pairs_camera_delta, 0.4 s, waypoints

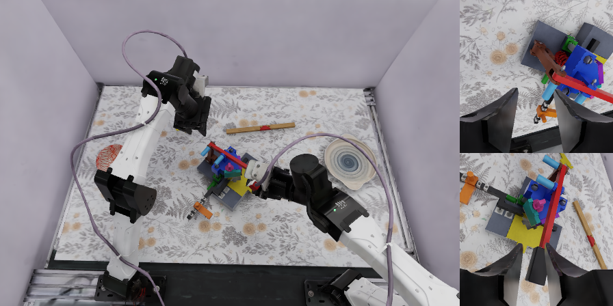R 69 66 733, -75 -19 64, 30 -95 7, 26. L -99 -69 828, 22 18 96, 96 12 -25, 43. Camera 909, 0 -46 -89

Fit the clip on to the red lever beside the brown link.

R: position x=-1 y=+35 z=+1 rotation rx=+11.1 ry=-5.1 rz=-9.8 grip=-1 | L: position x=-22 y=-25 z=+61 rotation rx=+5.8 ry=-13.1 rz=-10.7
